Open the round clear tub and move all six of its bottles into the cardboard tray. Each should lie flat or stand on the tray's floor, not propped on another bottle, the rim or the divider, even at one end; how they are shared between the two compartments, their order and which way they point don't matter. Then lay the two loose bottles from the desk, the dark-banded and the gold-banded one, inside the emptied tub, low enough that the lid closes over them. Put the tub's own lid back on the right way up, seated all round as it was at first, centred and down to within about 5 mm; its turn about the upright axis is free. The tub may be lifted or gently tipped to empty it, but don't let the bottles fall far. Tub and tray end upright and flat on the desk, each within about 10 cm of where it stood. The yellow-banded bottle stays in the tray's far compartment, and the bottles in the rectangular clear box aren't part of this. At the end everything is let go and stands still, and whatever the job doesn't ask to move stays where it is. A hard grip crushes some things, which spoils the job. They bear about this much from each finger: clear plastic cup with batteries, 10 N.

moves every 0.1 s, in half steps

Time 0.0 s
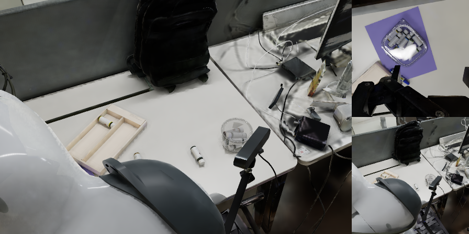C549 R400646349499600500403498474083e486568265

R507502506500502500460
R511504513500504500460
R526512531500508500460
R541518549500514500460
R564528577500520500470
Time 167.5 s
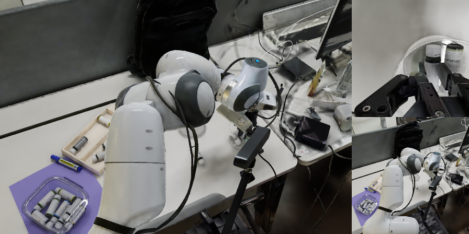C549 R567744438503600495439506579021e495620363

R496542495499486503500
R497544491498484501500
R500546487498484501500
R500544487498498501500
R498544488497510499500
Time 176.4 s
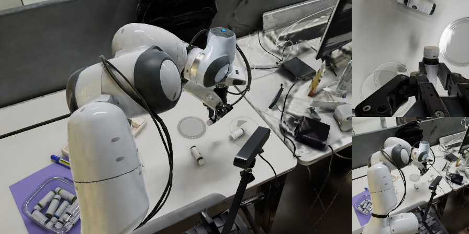C549 R533719440502600495432505573020e476598352

R300486505503490501490
R286486508503488501490
R278486511504488501490
R276488511504488501490
R279488513504488501490
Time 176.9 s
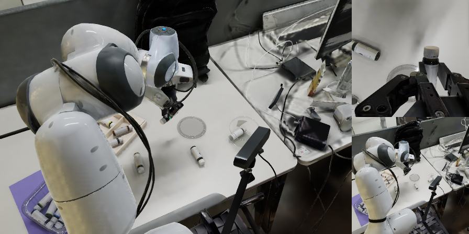C549 R490718442501600496425503566020e460593345

R283488513504488501490
R289488517504488501490
R303488521504490501490
R314486527504490501490
R337488532504492501490
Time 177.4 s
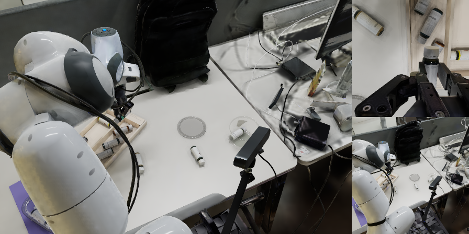C549 R448717442499600499419500558020e449593339

R355494534504492499490
R381520535501494497490
R396546536501496496490
R419578534
R432602535500498494490
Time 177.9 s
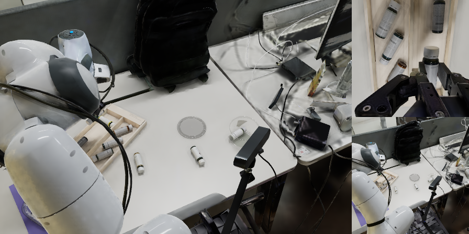C549 R426721442499600500415499553020e442598339

R454596536
R465582538
R477554536
R482528532501506504490
R483512530502506506490
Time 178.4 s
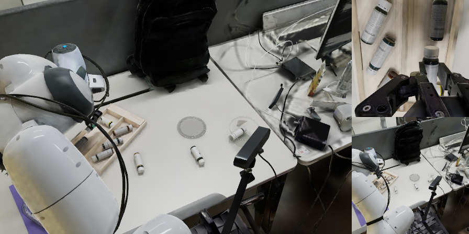C549 R422732444503600500414502551020e438606342

R484504527502506506490
R484506527502506506490
R486506524500506506490
R489508523499506504490
R492510518
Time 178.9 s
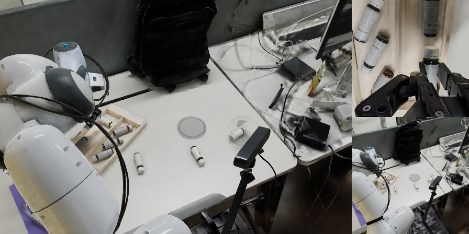C549 R421732446500600501415500553020e438607343

R495510508
R494506502
R495500498
R497496497
R501494496
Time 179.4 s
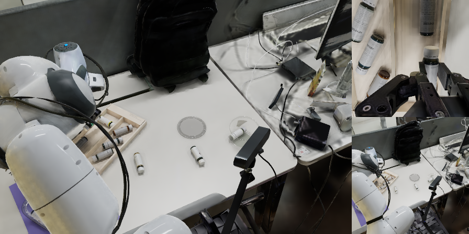C549 R420734447500600500416500554020e438610345

R502494495
R502496495
R502496495
R503496497
R503496497
R503496497
R502496495
R502496495
R502496495
R502496495
R502496495
R502496495
R502512495
R502528495
R501544497
R496558501
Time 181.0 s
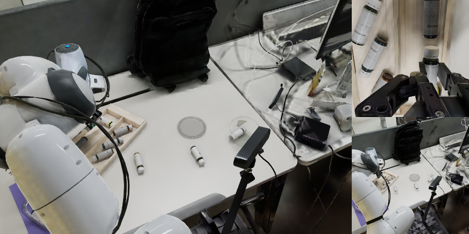C549 R421735446500600498416501555020e438610345

R495558508
R495556515
R497550520506498500490
R495542521506496500490
R496534523506496500490
